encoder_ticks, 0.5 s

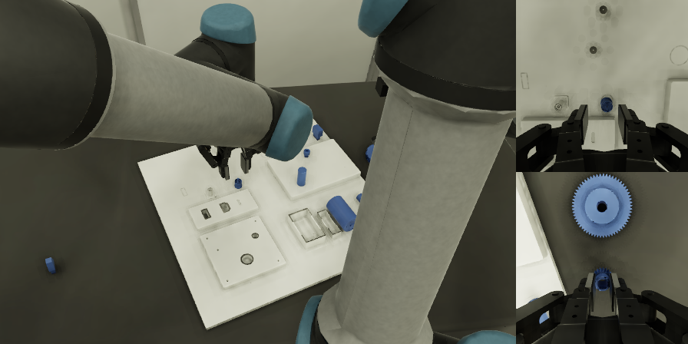R joints -210 -80 127 -137 -90 -29, 450 -352 45, 0 0 -100, 0 -100 0, 14. L joints -225 -68 108 -130 -90 -60, 490 -50 61, 1 -1 -100, 25 -97 1, 30. Camera -127 22 700, 68 -13 -72, -17 -98 1
-337,1143,3493,487,1024,1713,14,-510,1270,3282,564,1024,1370,30

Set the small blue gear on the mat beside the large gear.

-337,1143,3493,486,1024,1713,1,-514,1276,3277,566,1025,1367,30
